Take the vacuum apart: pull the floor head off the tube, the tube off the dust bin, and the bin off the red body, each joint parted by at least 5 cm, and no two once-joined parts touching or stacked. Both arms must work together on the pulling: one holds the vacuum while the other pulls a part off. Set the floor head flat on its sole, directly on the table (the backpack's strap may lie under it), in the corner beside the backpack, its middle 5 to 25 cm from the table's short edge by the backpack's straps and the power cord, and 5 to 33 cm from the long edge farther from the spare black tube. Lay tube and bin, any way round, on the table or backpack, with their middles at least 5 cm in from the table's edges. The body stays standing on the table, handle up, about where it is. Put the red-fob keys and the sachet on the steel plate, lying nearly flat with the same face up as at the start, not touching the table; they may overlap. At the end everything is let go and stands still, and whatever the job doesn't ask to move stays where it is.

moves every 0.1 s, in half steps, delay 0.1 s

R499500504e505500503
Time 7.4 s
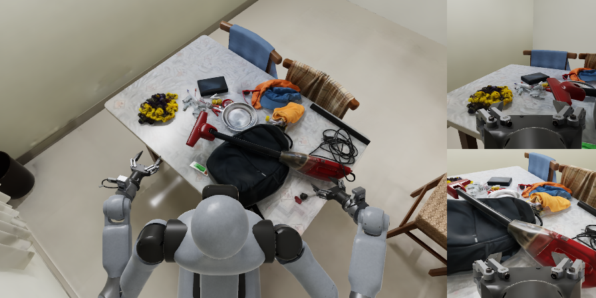C560 R612777371468557576592500539090e609748230 L422772400528524593596498472090e409785245

R492502513500494500500e519496515
R480504529498488502500e537492531
R474508542498482502500e552488549
R466512552496478501500e562484563
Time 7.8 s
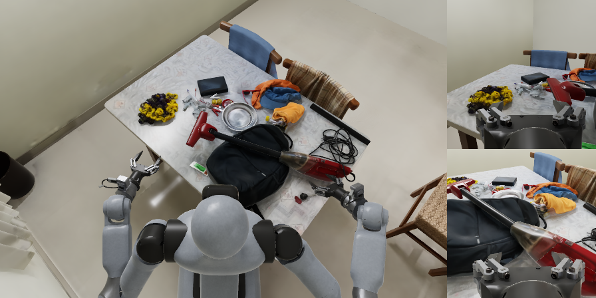C560 R609777375463557573590501544090e614746235 L422772400528524593596498472090e409785245

R459514559494476501500e569480578
R450516567494472499500e573472594
R444520571493470497500e571464608
R438524572491468495500e568458623
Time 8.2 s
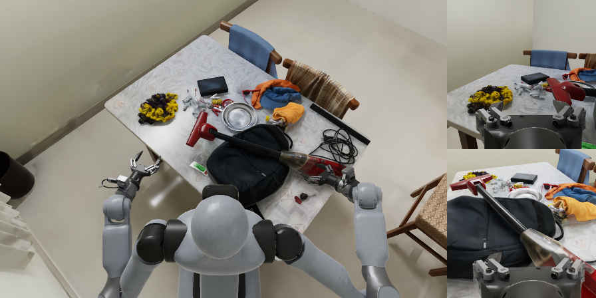C560 R599780388450560563580502560090e628741252 L422772400528524593596498472090e409785245

R436526571489468494500e557452633
R433528567489468492500e546446641
R435530565490468487500e530442643
R437532560490468485500e516438645
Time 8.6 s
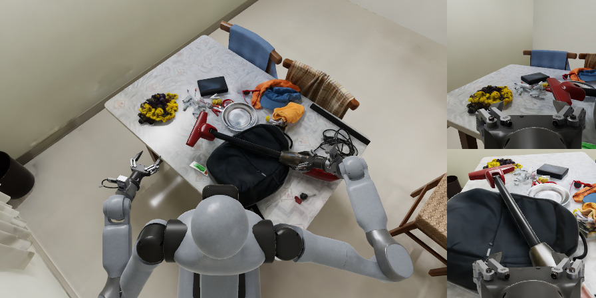C560 R585785402441567545563503578090e639731280 L422772400528524593596498472090e409785245

R440530556489470483500e502436641
R443530551489474481500e488436633
R455526547491476479500e477434623
R460524543495478481500e469440610
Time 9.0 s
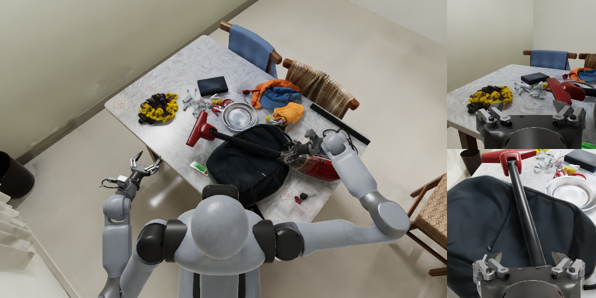C560 R572792413442577527545503589090e639718308 L422772400528524593596498472090e409785245

R465520538495480483500e464448595
R475518532495484483500e464456580
R480512527498488486500e467464562
R487508518498492490500e474474542
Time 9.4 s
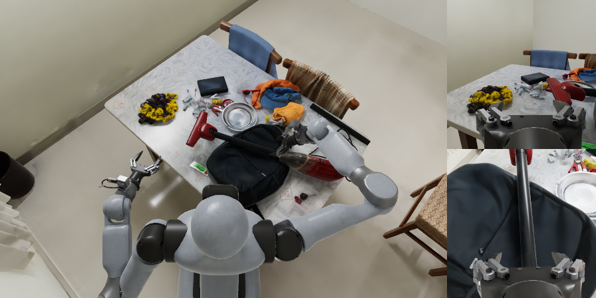C560 R564795421449585517533501595090e633708327 L422772400528524593596498472090e409785245

R494504513499496494500e484484525
R499502506e494494511
hold
hold
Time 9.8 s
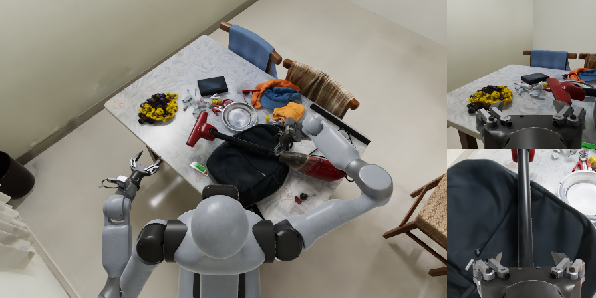C560 R563796422452586515530500595090e630704332 L422772400528524593596498472090e408785245

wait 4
L509502507499506504500
L518504513497512509500
L534506525494522513500e404448535
L543508532493530517500e377426554
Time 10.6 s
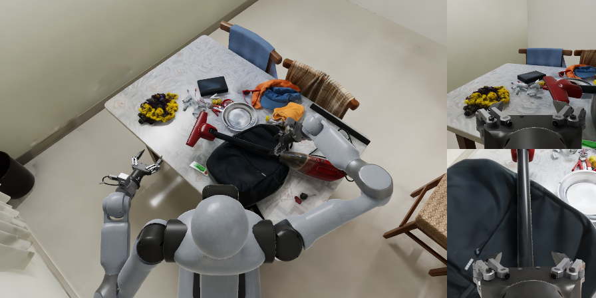C560 R563796423452586515530500595090e630704332 L425772402533527591594502466090e402783249

L546514533491532522500
L544516536491530520500
L544510536491530520500e402410588
L544510536491530520500e405388592
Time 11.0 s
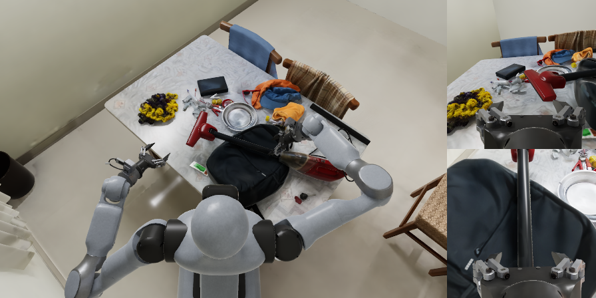C560 R563796423452586515530500595090e630704332 L435774409548537580583512445090e381768263

L544514536491530520500
L544516534491530520500
L540512536491530522500
L540512536491530522500e472254630
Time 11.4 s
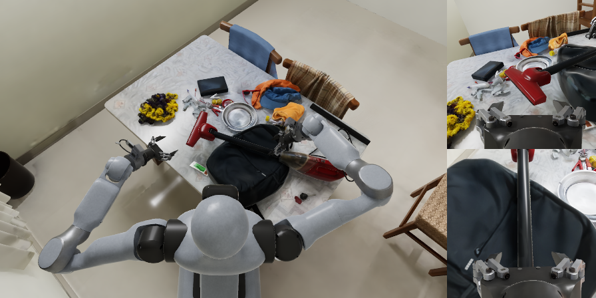C560 R563796423452586515530500595090e630704332 L446775416559549565566518427090e366742284

L534516537491530522500
L530526534490530526500
L533528533490530524500
L540514536491530522500
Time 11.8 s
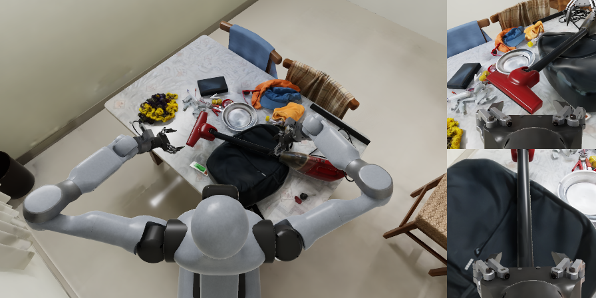C560 R563796423452586515530500595090e630704332 L455777423563561547544521413090e369698312

L540510538491530522500
L543508540493530519500
L541508542493528519500e569472594
L541508542493528519500
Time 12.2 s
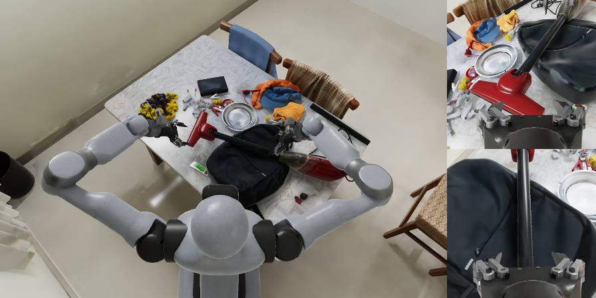C560 R563796423452586515530500595090e630704332 L464780429562573528520520404090e383685333

L543506544495530519500
L541508544495530519500
L533514545498528516500
L523516545502524514500
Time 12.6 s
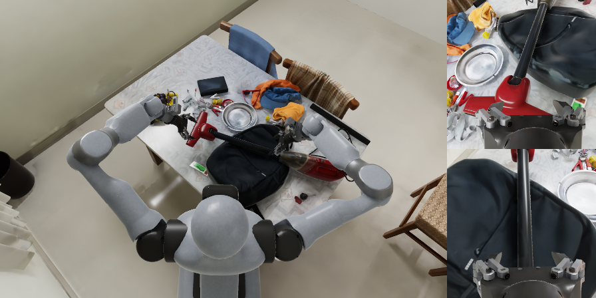C560 R563796423452586515530500595090e630704332 L473782436556582511495516401090e399682350

L516516536500520510500
L513512530501516508500
L510510527503512506500
L509508519501510504500
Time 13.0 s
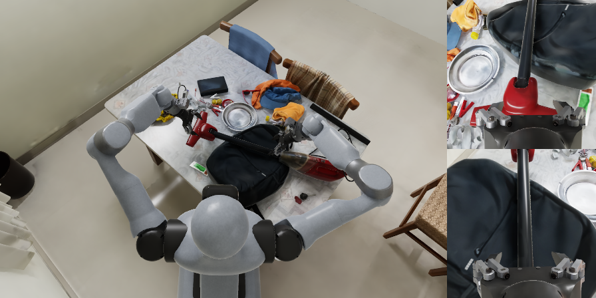C560 R563796423452586515530500595090e630704332 L476785443551586504480516403090e410685360

L506508515501508504500
L506508513501506504500
L506506513501508504500
L508506513501508504500
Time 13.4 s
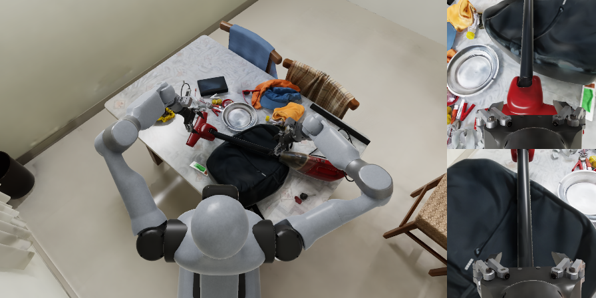C560 R563796423452586515530500595090e630704332 L477786445548588501474515405090e414687364

L506506511502506502500
L503504506
hold
hold
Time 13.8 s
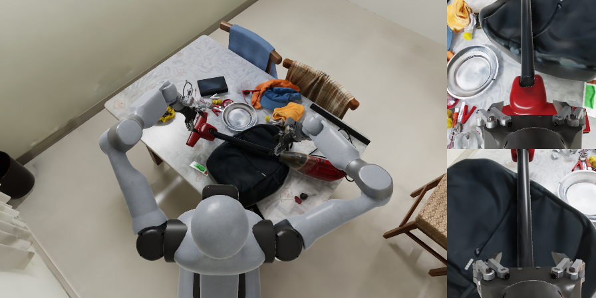C560 R563796423452586515530500595090e630704332 L478787447547588500471516406090e416689366

hold
hold
R498506500500500500460 L510510498
R498512498500500500460 L514520496
R495516495500500500471 L517526491
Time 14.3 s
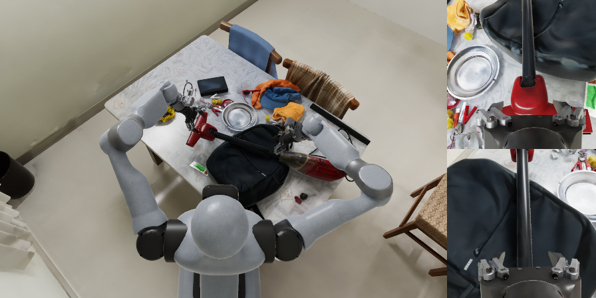C560 R563797423452586515530500595070e630705332 L479788447547588500470516406090e417689366

R493516495500498500490 L515526492
R493516493 L515526492
R495518493 L515528492
R495516493 L513526492
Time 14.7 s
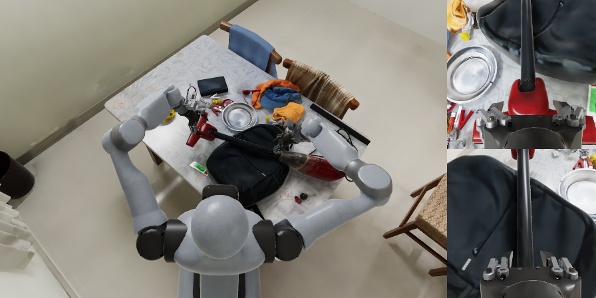C560 R562800423452586515530500595051e629705333 L482793446548588500470516406090e418690367

R489520496 L511526494
R486524498 L510526498
R484526500 L512528498
R482524501 L512528498
